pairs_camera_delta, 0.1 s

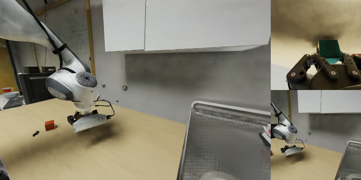R -296 187 587, -37 65 66, -81 12 -58, 50. Camera 365, 2 -97 -24

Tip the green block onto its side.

position x=-9 y=-28 z=-3 rotation rx=-3.3 ry=+1.2 rz=-3.2 grip=-41
